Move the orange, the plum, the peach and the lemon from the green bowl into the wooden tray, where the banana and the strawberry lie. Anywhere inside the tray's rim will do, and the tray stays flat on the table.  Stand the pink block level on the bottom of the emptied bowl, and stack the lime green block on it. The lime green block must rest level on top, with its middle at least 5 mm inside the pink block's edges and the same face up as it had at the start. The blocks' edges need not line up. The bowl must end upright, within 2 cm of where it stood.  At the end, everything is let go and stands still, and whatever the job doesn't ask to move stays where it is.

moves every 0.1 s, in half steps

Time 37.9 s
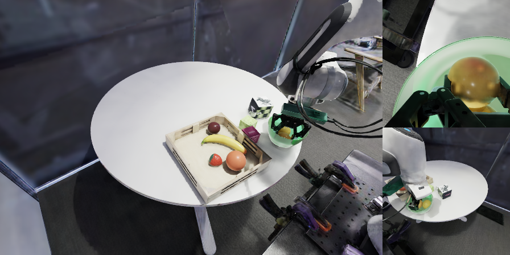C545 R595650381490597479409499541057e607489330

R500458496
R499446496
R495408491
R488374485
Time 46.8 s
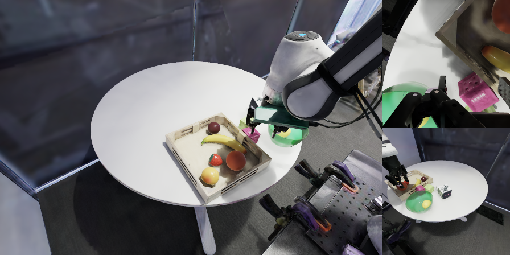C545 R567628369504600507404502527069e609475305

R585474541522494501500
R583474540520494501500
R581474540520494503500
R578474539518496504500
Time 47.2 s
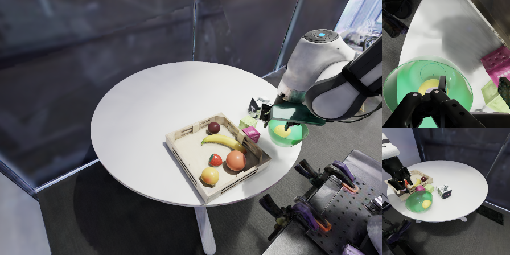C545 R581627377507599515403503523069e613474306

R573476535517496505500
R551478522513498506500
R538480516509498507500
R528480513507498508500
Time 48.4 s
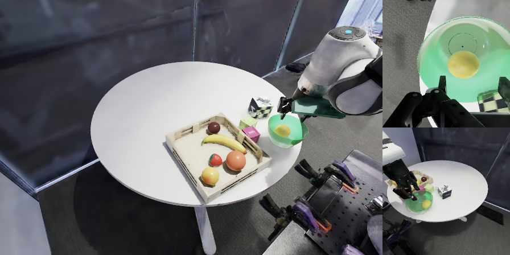C545 R598626387508597521403504522069e618474308

R505484502505496507500
R499484498505498507500
R494486496505498507500
R492486496505498507500
R492486496505498507500
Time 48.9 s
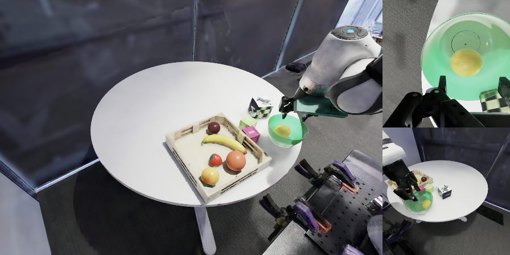C545 R599625387508597522402503522069e619474308

R492486495505498507500
R495486493505498507500
R497488492
R497492492
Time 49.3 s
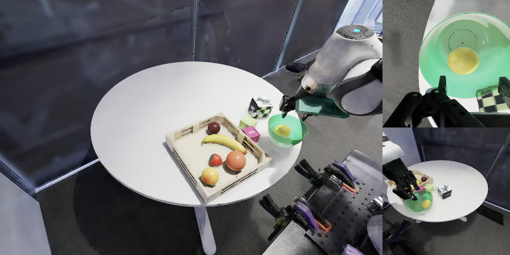C545 R598624387505597524402500521069e620474307

R499494496
hold
hold
R501504502
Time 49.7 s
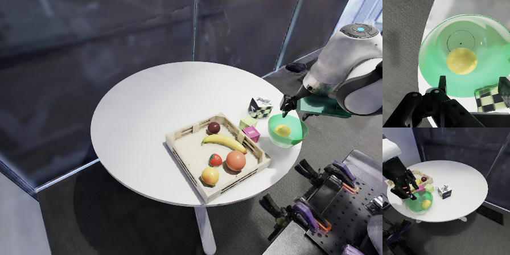C545 R598623386504597524402499521069e621473306

R501504502
R501504502
R501504502
R501504502
R501504502
R501504502
R501504502
R501508504
R502514506
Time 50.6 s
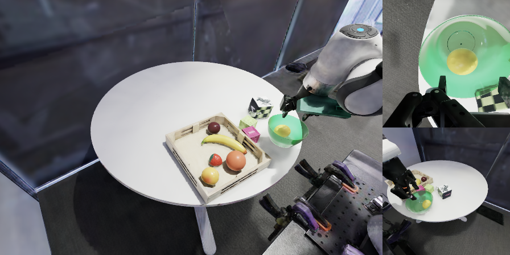C545 R598624386505597524402499521069e621473307

R501540515
R501566525
R502588533
R503598537
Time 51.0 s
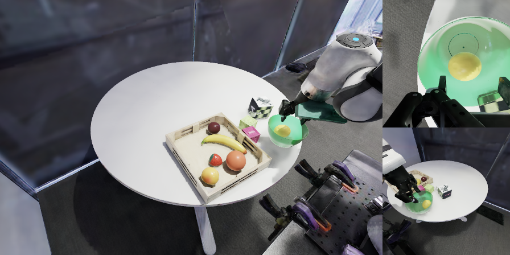C545 R599630387504597524402499521069e616476313

R500584534
R497576533
R497564531
R495554527
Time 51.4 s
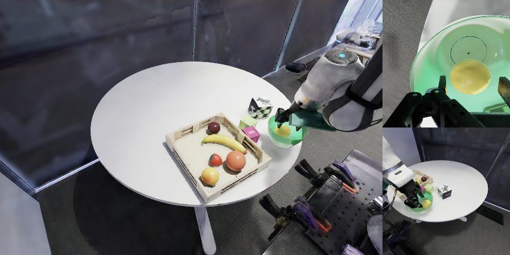C545 R600641389505597523402500521069e608483323

R494546525
R494538524
R493532522
R494528519
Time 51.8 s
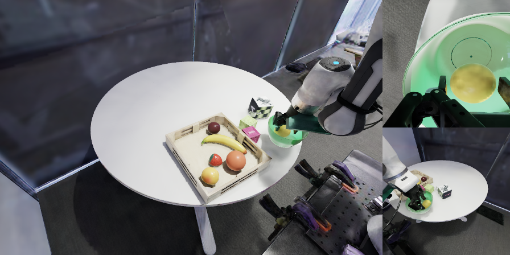C545 R600646391505597523402501520069e604488327

R494526517
R495524515
R495524515
R492520514
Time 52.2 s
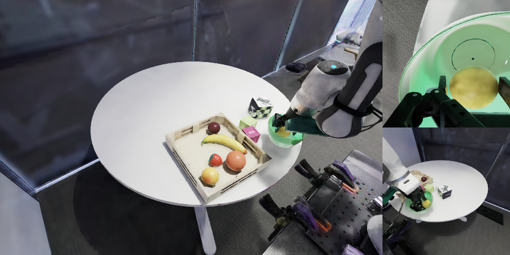C545 R601649391505597523402501520069e602490329

R492516514
R492510514
R494508513
R493504511
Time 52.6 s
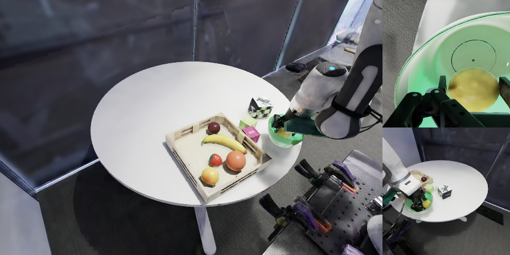C545 R600650392505597523402501520069e602491330

R493504511
R495504508
R496504506
R500502504
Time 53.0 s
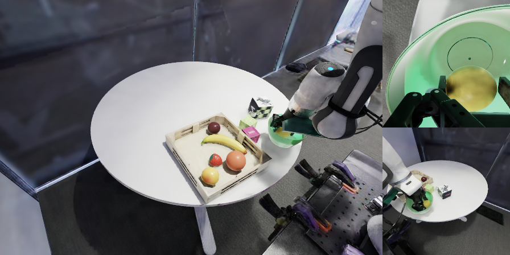C545 R599650393505597524402500522069e601492331

hold
hold
hold
hold
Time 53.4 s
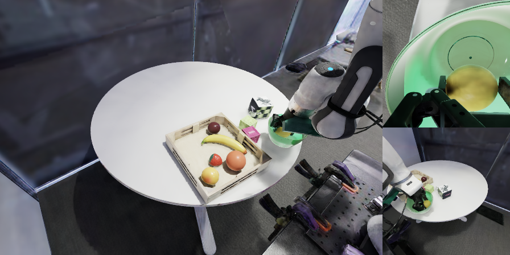C545 R600651393505597524402500521069e601492331

hold
hold
R499498498500500500460
R499498498500500500460
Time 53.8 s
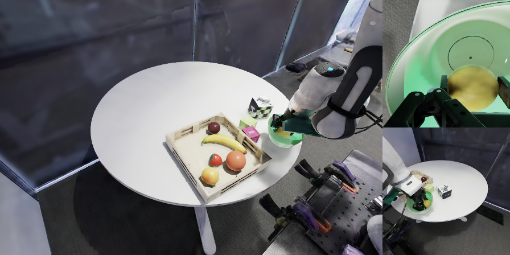C545 R600651393505597524402500521062e601492331

R499498498500500500460
R500500496499500498460
R500500496499500498460
R500500496497500499460
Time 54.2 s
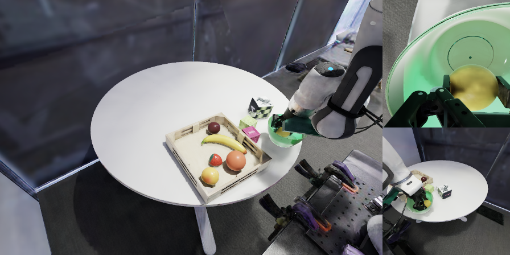C545 R599650393505597524402499521060e601492331

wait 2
R500484494
R498470490
R497452486
R496436484
R487400477
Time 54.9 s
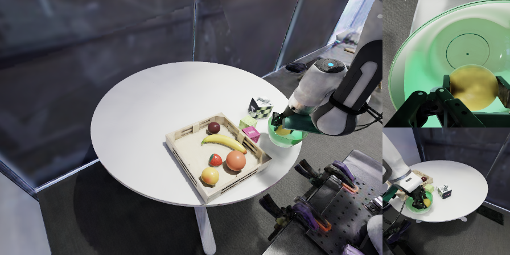C545 R599647393505597523402500521060e604488328

R477370468
R456352463500504500490
R439346456501506502490
R425376453501510502490
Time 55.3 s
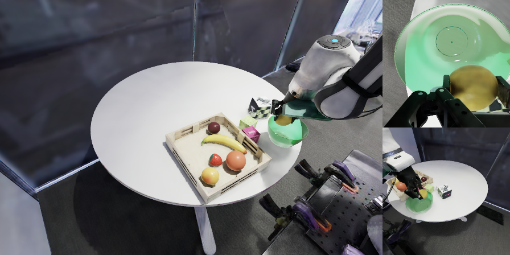C545 R592629391506597523402501521060e611478314

R418410451500510504490
R418448456501512502490
R418478462500514500490
R415494467500514500490
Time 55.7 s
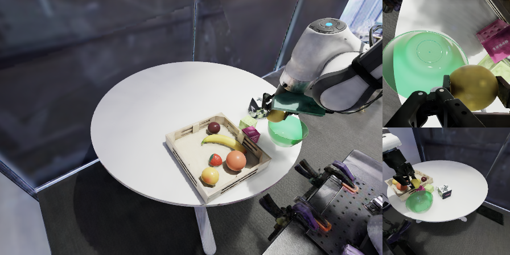C545 R578621384505597523403500525060e615474305

R413504477501516497490
R409508485501516497490
R407516492501518497490
R405522492501518497490
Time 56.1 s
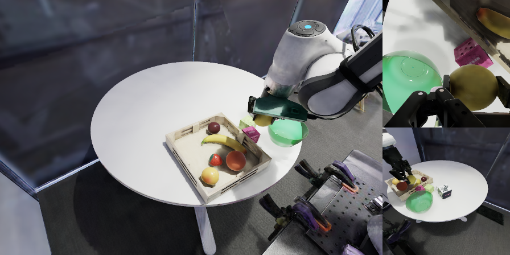C545 R565621379506597522405499530060e611475304

R404528495501518497490
R404530495501518497490
R404530495503518497490
R404528493503518497490
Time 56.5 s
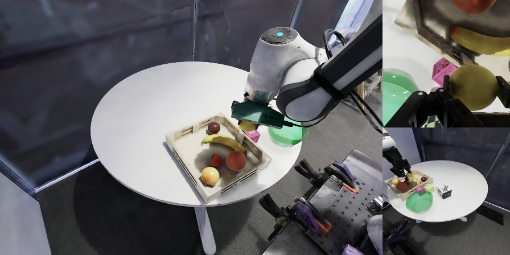C545 R551625376507597522407499536060e603477305

R404528493503518497490
R402528494501518497490
R400528494501518497490
R401528496501518497490
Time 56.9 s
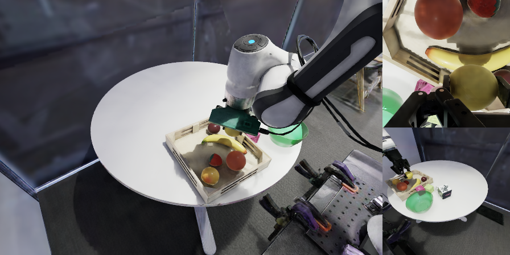C545 R537628372509597521409499541060e594481306

R400530494503518497490
R400530494503516497490
R399532492503516497490
R399534492503516497490
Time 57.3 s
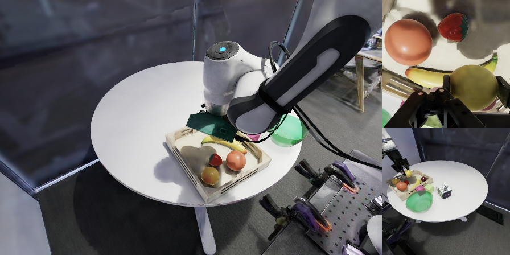C545 R524631369510597520411500546060e586486306

R400536494503516497490
R400538494503514497490
R405546497504512499490
R412550498504512499490
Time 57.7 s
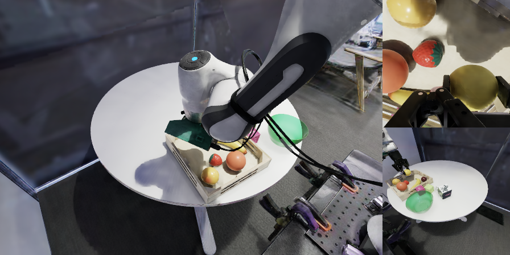C545 R510635365511597520413500549060e578493306

R433544503504510499490
R456550508503508497490
R474550512503508497490
R486550514503508497490
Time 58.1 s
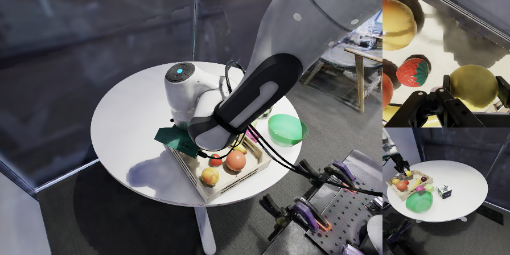C545 R504641364512597520414500551060e573499307

R490544512502506499490
R489538510502506499490
R489526510503506501490
R489522510503506503490
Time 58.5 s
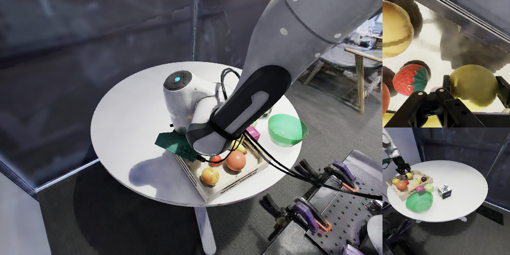C545 R505646364514597519414502551060e570502308

R491522510503506503490
R493524509503504503490
R493526511504504505490
R492526512504504505490
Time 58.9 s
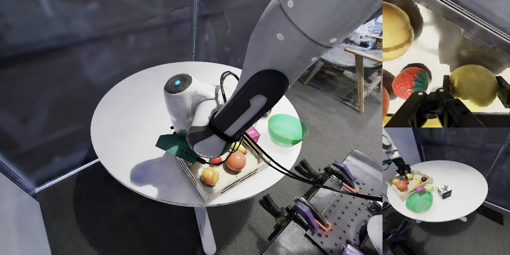C545 R505648364514597519414503551060e569503308

R492520512504504505490
R492514512503504503490
R492508512503504503490
R490506512504504505490
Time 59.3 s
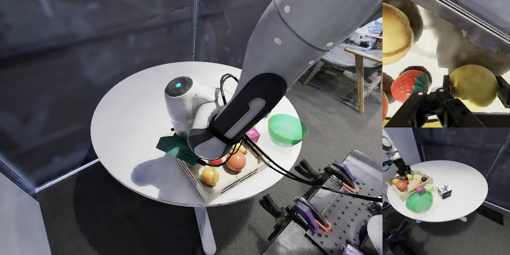C545 R506650364514597519414503551060e569504308

R490506512504504505490
R490506512504504505490
R494506513503504503490
R496506512
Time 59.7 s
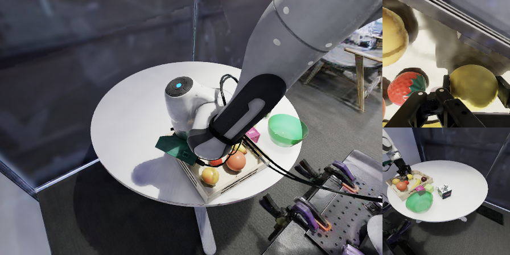C545 R504650365513597519415501553060e569504308

R497504510
R498504507
R501504502
R503504501
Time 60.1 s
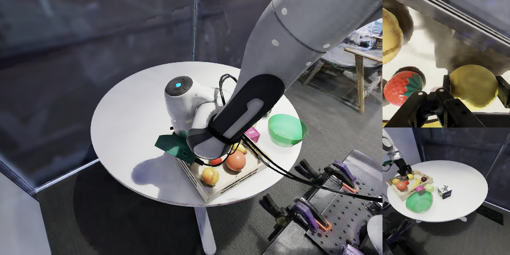C545 R504650366512597520415500553060e568505309

R503504501
R503504501
R503504501
R503504501
R503504501
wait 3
R502504499502500499514
R502504499502500499513
R502504499502500499513
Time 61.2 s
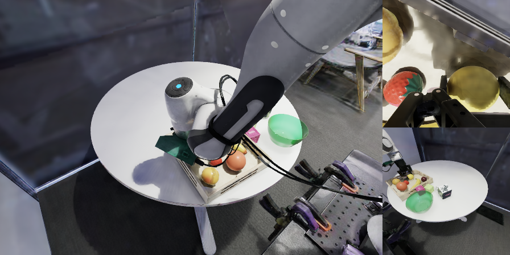C545 R505651366513597520415500553069e568505309

R500498500500500500507
R496474500
R491452499
R497434499
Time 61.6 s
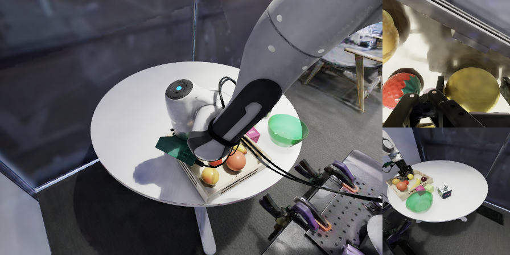C545 R504651367512597521415499553073e568506309

R508422497
R534410500497504499500
R558404500495506498500
R587414504491512499500
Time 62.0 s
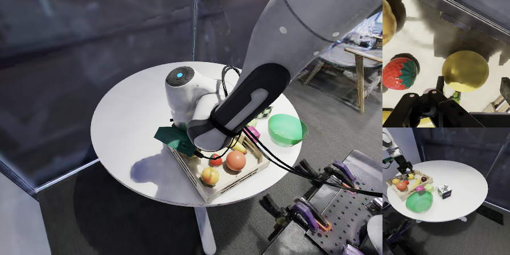C545 R504643370511597522417497555073e571501309

R606428506488516502500
R617442506486520503500
R619452505483524506507
R614458503483526511507
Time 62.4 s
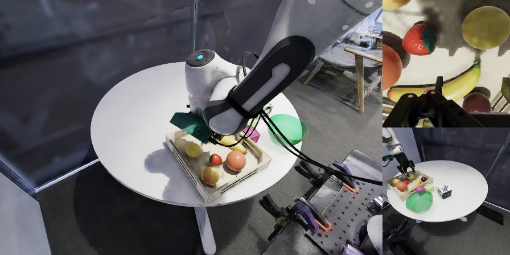C545 R519638375513598518423498564078e579494310

R609462500484528514500
R607464501485528516500
R604464500485528516500
R603462501483528517500
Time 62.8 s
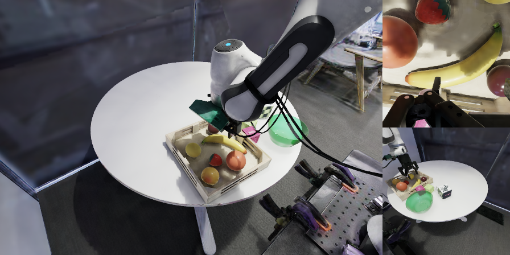C545 R533636380509599511435498576080e586489313

R601462501485526516500
R596462501485526516500
R589464497487522516500
R564468489490516512500
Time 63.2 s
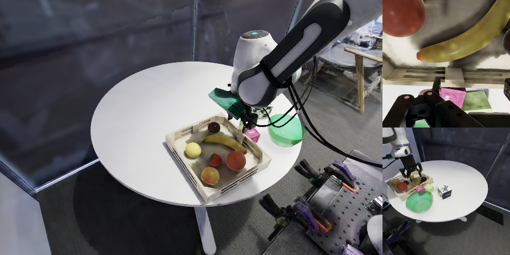C545 R548634385506600505446499584080e593486316

R552468485492510512500
R542470482493504511500
R538472482493502509500
R534474483495502508500
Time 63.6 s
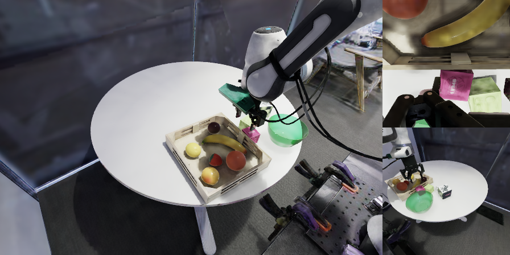C545 R555632387504600503450500587080e597484316

R531476484495502508500
R525476482496500508500
R521476482496500508500
R519476482496500508500
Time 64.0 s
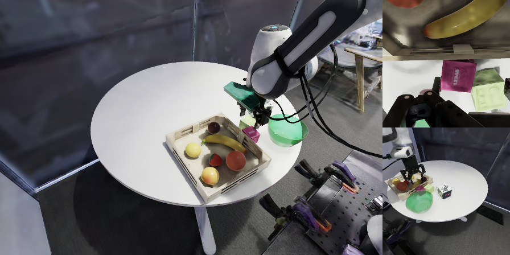C545 R558632388504600502451500587080e599483316

R519476482496500508500
R520476484496500508500
R515478482496498508500
R509478479496498508500
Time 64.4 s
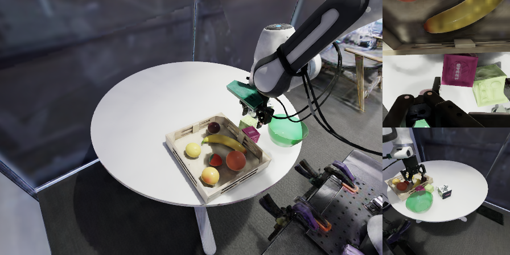C545 R561631389503600502452500588080e600483317

R505480479496498508500
R502480478496498506500
R502480478496498506500
R502480478496498506500
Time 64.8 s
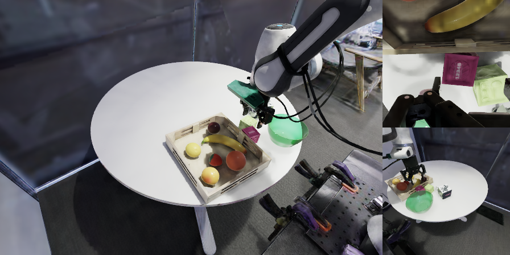C545 R561631388502600501452500588080e601483316

R502480478498498505500
R502484482
R502490489
R500496494
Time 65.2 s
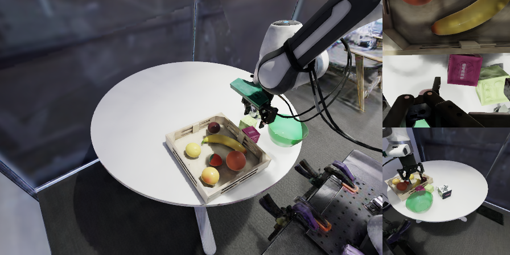C545 R561628386500600501451499587080e603481314

hold
R499506503
R499506503
R500506504
R500506504
R500506504
R500506504
R499506503
R497504503
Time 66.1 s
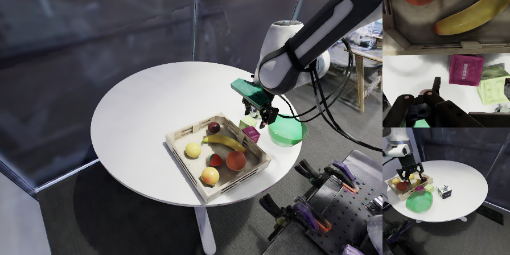C545 R562629385500600500451500587080e603480314

R498504505
R496502506
R496500506
R497500503
